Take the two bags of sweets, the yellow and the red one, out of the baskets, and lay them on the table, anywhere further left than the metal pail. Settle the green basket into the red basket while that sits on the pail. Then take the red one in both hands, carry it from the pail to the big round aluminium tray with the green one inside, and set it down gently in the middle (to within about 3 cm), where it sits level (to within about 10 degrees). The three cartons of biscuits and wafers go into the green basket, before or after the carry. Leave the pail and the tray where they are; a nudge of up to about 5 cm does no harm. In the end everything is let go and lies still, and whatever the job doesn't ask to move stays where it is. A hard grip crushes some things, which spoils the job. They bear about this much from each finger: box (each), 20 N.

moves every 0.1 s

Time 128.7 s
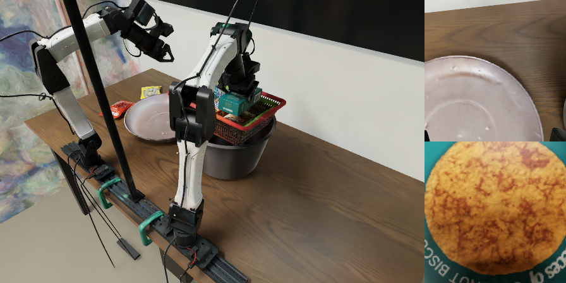C540 R523618443524592532580500440072 L458604496553569550568500427059

R494509493501506498500
R499506492502506497500
R500507491501505497500
R500505492501504497500
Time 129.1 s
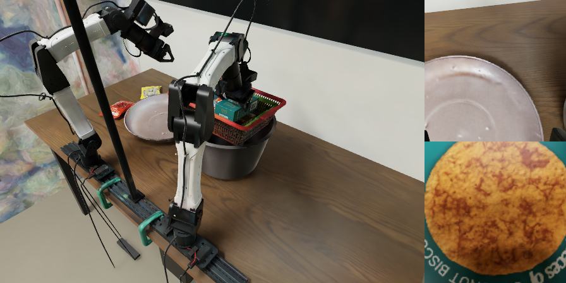C540 R521626444522593529577501437072 L458604496553569550568500427059

R501498492502503496500
R502495492503502495500
R502493492504502495500
R502495491503502495500
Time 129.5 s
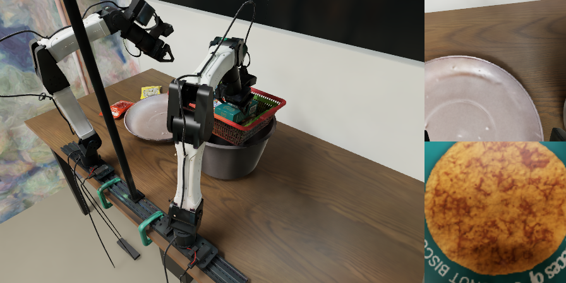C540 R521629444522594528577501436072 L458604496553569550568500427059

R502496491503502495500
R502496492503502495500
R502496492503501495500
R502494492503501495500
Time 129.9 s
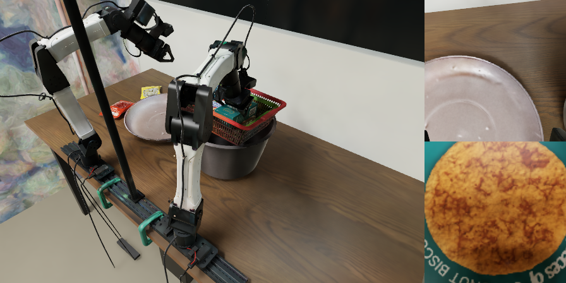C540 R521630444522593529577502436072 L458604496553569550568500427059

R502494492502501495500
R502494492501501496500
R502493492501501496500
R502493492501501496500
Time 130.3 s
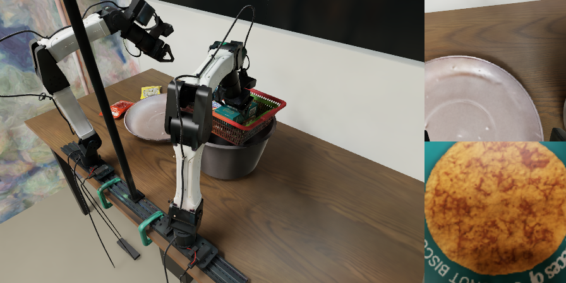C540 R521630444522593530577502436072 L458604496553569550568500427059

R502493493501501496500
R502494493501501496500
R503495495501501496500
R502496498
